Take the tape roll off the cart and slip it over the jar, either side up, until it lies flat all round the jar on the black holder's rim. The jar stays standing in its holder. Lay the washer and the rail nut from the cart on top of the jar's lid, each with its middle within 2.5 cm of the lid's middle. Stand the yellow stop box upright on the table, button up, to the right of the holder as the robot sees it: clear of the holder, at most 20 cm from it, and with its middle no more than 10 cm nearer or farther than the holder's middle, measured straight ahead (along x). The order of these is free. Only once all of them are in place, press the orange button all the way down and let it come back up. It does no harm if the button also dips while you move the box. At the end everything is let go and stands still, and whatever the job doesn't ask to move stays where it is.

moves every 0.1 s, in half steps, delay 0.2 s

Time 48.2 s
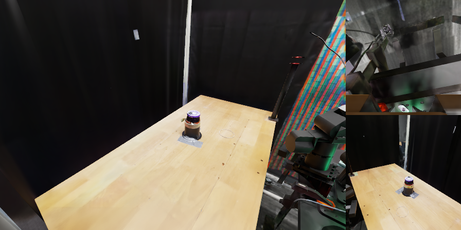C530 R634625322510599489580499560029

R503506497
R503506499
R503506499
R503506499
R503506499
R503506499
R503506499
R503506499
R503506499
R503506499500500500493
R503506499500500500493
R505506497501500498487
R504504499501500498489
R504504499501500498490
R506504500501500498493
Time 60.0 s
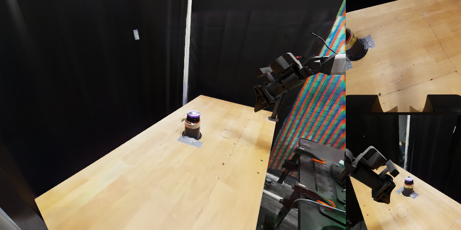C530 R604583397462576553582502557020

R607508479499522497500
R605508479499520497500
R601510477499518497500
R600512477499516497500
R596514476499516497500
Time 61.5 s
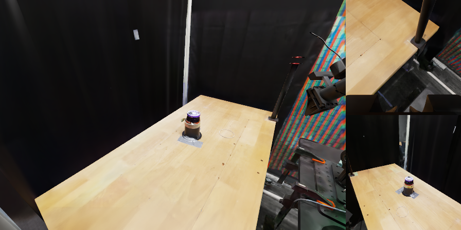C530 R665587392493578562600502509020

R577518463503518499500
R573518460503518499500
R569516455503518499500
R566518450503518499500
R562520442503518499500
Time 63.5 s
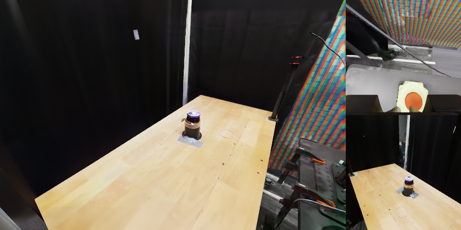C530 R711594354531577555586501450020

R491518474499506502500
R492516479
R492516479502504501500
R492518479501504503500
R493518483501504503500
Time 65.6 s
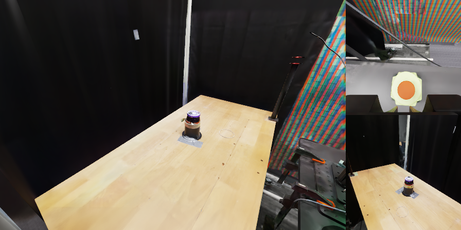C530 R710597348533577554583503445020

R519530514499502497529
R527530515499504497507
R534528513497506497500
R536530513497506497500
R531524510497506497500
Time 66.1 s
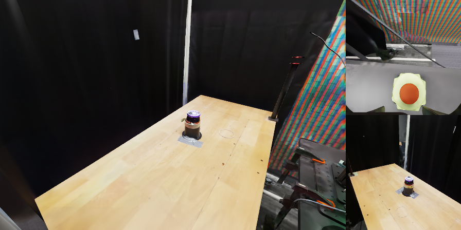C530 R711602351531577555584504447063

R530520505497506497500
R528518505497506497500
R523522505497506497500
R519524506496504499500
R519522506496504499500
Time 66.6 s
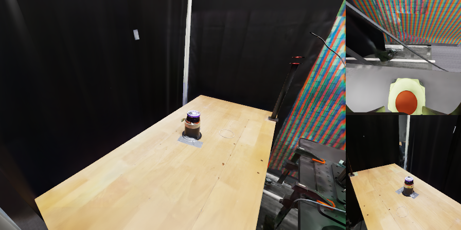C530 R713606352532577556584503446063

R521520507496504499500
R518514503496506499500
R516510501496506499500
R515506500496506499500
R513508500496504499500
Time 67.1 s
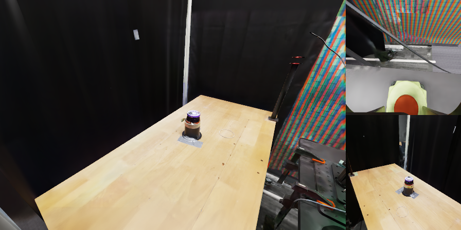C530 R714608353533576556584503446063

R511508499496504501500
R509508499496504501500
R509506499496504501500
R507502498
R504500499
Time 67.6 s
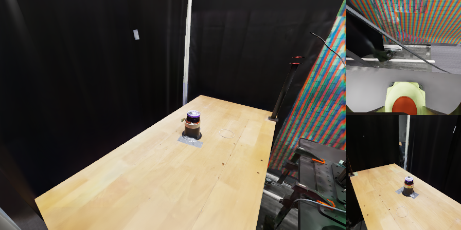C530 R715609353533577554584502445063

hold
hold
hold
R499500502500500500460
R499500502500500500460
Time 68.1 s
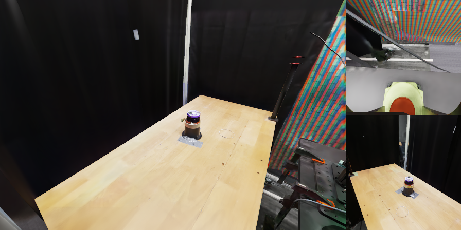C530 R716609353534578553583502444063

R500498500500500500460
R501498498500500500465
R501500498500500500465
R500498500500500500465
R500474500
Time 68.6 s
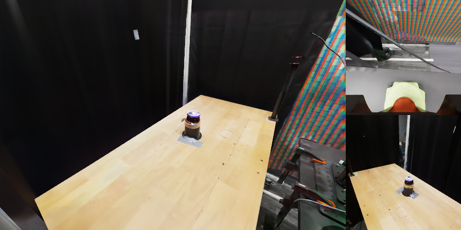C530 R715609353534578553583502444036

R500450500
R499422502
R504396508501498496490
R501388523504492493490
R491392537504488493490
R469414553505482497490
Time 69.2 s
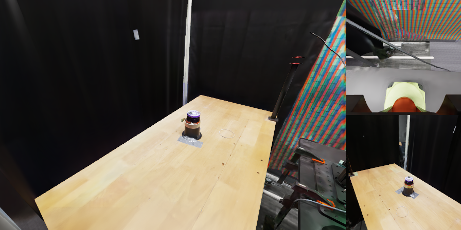C530 R716598354532579552584501446036

R457430564504478499490
R449448570504476499490
R448456572505478497490
R449460568506478495490
R450458566509480492490
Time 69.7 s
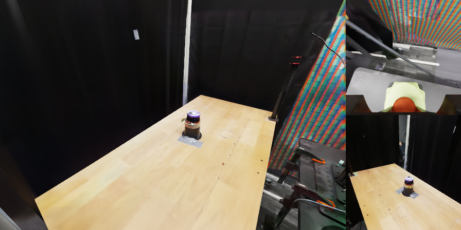C530 R708592366521581556592504460036

R449456564509480490490
R447454563512480489490
R445454562512480489490
R443456560514480490490
R442456557516480490490
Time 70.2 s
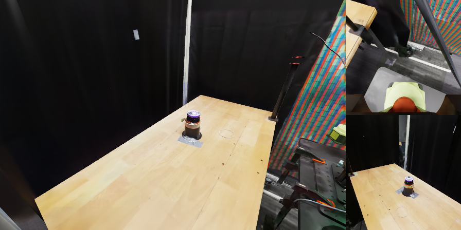C530 R693592379507582556598505481036

R441454555518482491490
R440454552518482491490
R436456551519480491490
R433456546519480491490
R432454542521480494490
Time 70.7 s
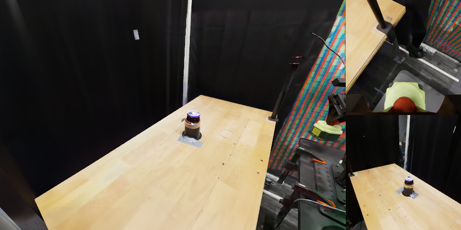C530 R677591386497583555600504499036

R428456536521482494490
R427456534520482496490
R423456530521482498490
R423456530521482498490
R423456532521482500490
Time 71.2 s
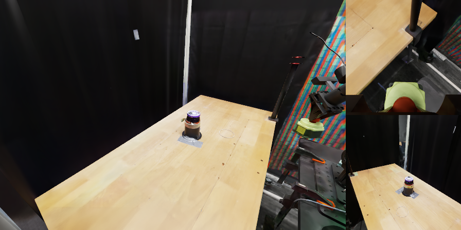C530 R660591389487584553598503518036

R422456534521482500490
R421454538522484503490
R417454543520484502490
R415452549520484504490
R414450553521482507490
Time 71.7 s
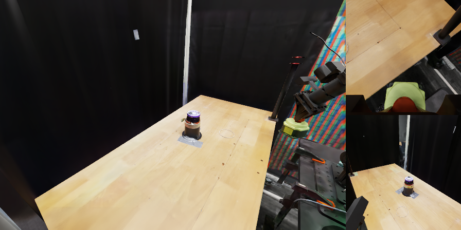C530 R645591389480584551594502534036

R414450555523482507490
R412450554522482509490
R407450557520482509490
R406448559520482510490
R405446562522482511490
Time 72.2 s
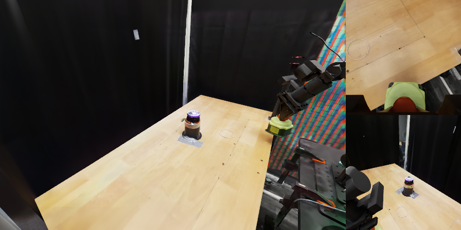C530 R627591394472584546587501550036

R405446562522482511490
R403448562519482512490
R401448561519480512490
R401450561519480512490
R400448559517478514490
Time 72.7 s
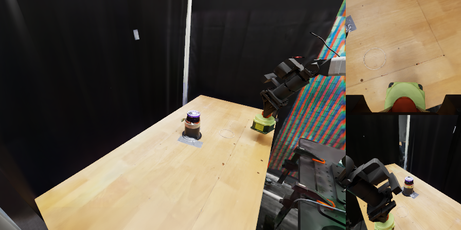C530 R613590400467584543580501560036

R398448558517476514490
R397448556517474514490
R396450551515472513490
R396452545514470515490
R423454532512476514490
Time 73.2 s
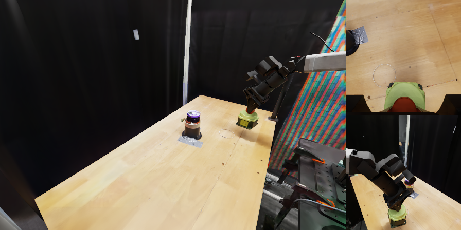C530 R596589409462583540573500568036

R431456525511476512490
R436456524509478511490
R431456526509478511490
R442460517509480511490
R453462510506482508490
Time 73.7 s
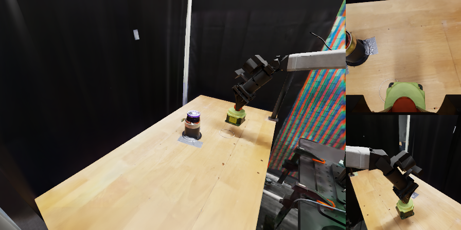C530 R584588415456581538566500575036

R460464506506484508490
R461462511506484508490
R463462509507484511490
R464462508505486510490
R464462508505486510490
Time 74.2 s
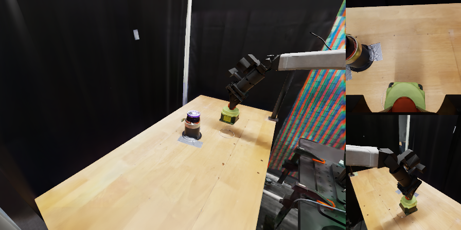C530 R579588417454581535562501579036

R462462507505486510490
R465464506507486511490
R472464502506488508490
R477464501506488508490
R479462502507490511490
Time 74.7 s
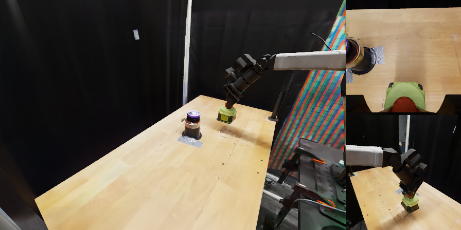C530 R576588418453582534560501580036

R480462502507490511490
R480462502507490511490
R480462502507490511490
R482464503506492508490
R487472502506494508490
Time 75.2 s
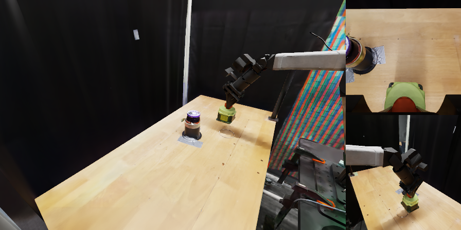C530 R575587418452581533558501582036

R492484500503498505490
R499498497
hold
hold
hold
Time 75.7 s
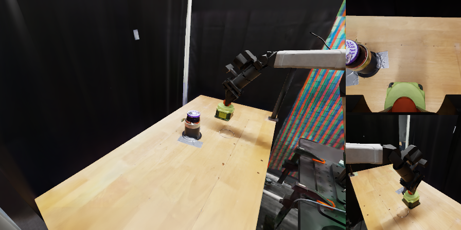C530 R573584418448579533556502583036

R488510513502508501490
R473520525502514501490
R456532541502520501490
R444544558502526501490
R444552566502530501490
R452552565504532499490
R463550558504530499490
R471542552506526500490
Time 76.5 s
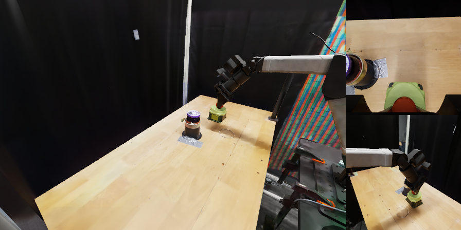C530 R563593424452580537563502577036

R479528540506520502490
R484526537506516502490
R485524533508514502490
R485526533508512502490
R487524529506512502490
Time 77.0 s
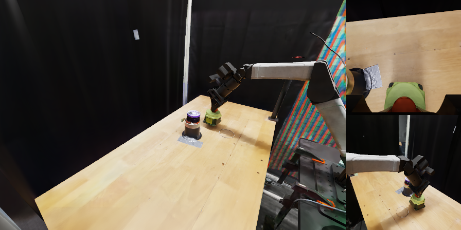C530 R561599427455580539568502574036

R490528526504510499490
R493532523504510499490
R493532523504510499490
R493530523504510499490
R493534521503510499490
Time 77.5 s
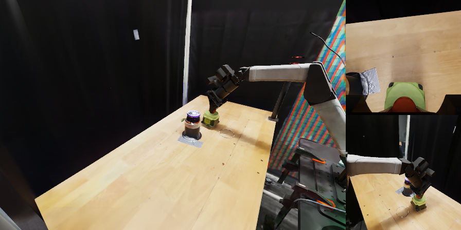C530 R559601429454579541569502573036

R497536518501508498490
R500534515501508496490
R500526515503508499490
R502522515503508499490
R502524513503508499490
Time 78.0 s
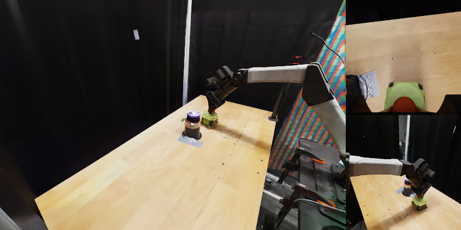C530 R558602430454579541569502573036

R503526511501508496490
R506526508499508496490
R505522506499506496490
R504516501
R502508501
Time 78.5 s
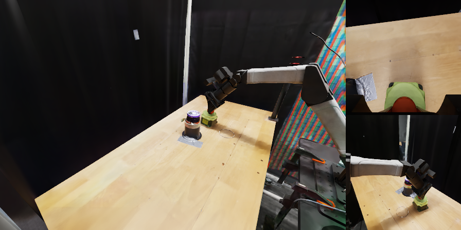C530 R558605432456578544571501570036

hold
hold
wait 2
R501500498500500500517
R501500498500500500517
R501500498500500500516
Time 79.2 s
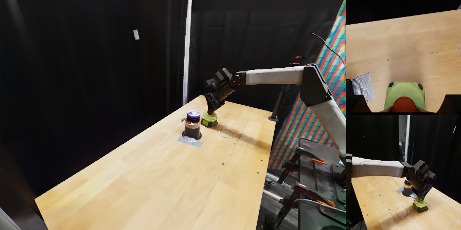C530 R558605432456578545572500570044

R504502495
R510484488495500496500
R513462485495500496500
R514436483495500496500
R514414483
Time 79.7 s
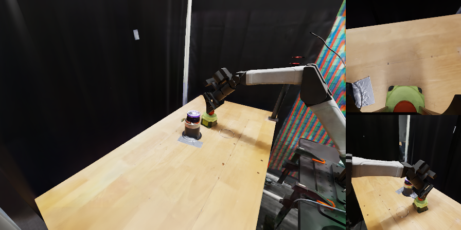C530 R557603433456577546572500570051

R510406476
R511416464494498494500
R509440444490496491500
R505462430489494488500
R501492418487494488500
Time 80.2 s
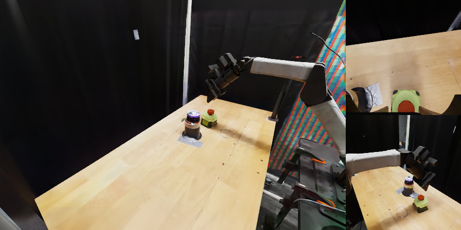C530 R555582432450571550571500571051

R498494411489494488500
R492488412494494494500
R492476412499496497500
R488462417503496503500
R482454429506498508500
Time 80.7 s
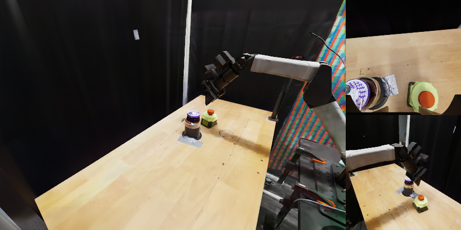C530 R550586416453578542566500575051

R487454456507500511500
R490460465507500511500
R494466471506500508500
R497468470505500506500
R496466474505500506500
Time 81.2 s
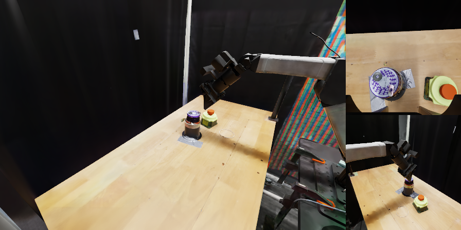C530 R544584404449576541563500578051

R501466477505500506500
R501470484505500506500
R503474490503502505500
R500476494503502505500
R499480491
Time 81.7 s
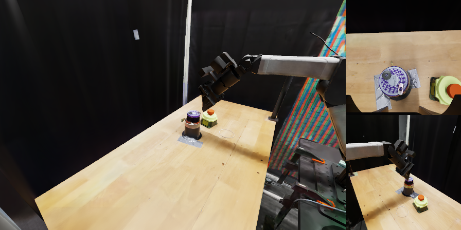C530 R542583401448574542562500578051

R495482490
R495486490
R498488493
R503488499
R504488501
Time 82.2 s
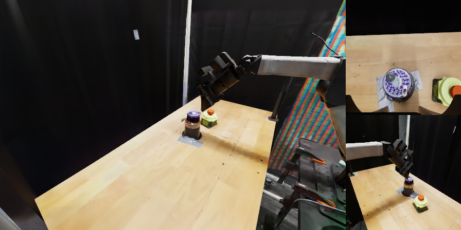C530 R540583399447573542562500578051

R506488502
R506488502
R506488502
R506488502
R504488499
R504488499
R504490499
R504490499
R505492497
R505494497
R505496497
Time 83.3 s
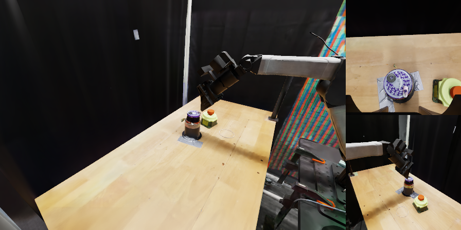C530 R540582400447573543563500578051

R505496497
R503496499
R503494499
R500494500
R500494500
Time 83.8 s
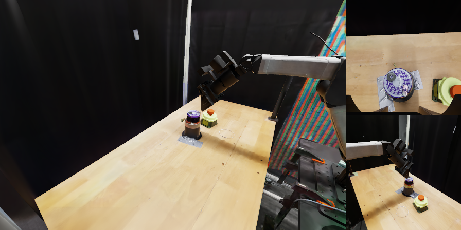C530 R540582399447574542563500578051

R500494500
R500496500
hold
hold
hold
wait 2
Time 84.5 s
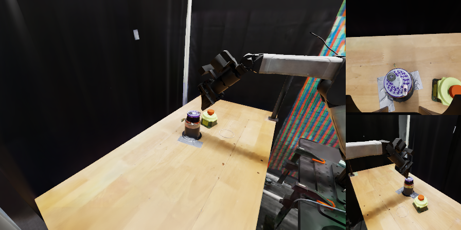C530 R541581399447573543563500578051

R489516509502498501472
R480526517502498501472
R478528518502498501484
R470536522502498501506
R467544525
R464556527
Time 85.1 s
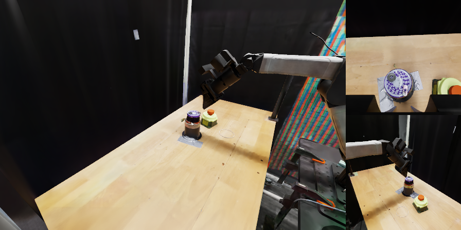C530 R540580400445572543563500578024

R468568528
R471572525498498493500
R476566524498498493500
R478558523
R481554521
